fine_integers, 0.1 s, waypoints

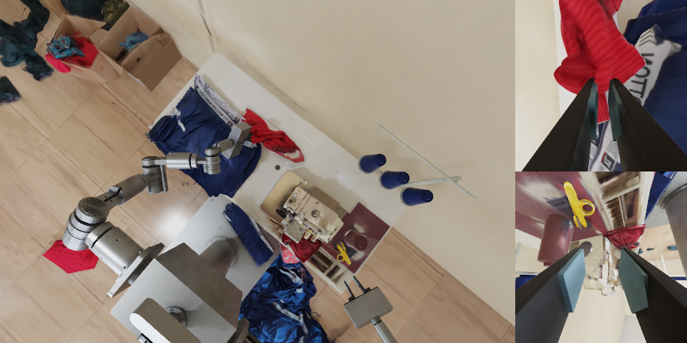R 357 -476 149, 31 70 -65, -92 40 -1, 34. L 583 248 63, 62 -11 -78, -79 -12 -61, 10. Camera 369 26 1308, 9 7 -99, 63 -78 0
35749,-47562,14903,-12856,19621,5863,3396,58286,24808,6280,-19565,18119,-7942,962

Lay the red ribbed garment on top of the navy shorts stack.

35751,-47558,14896,-12900,19693,5812,3319,57008,26342,6245,-19476,18246,-7801,0
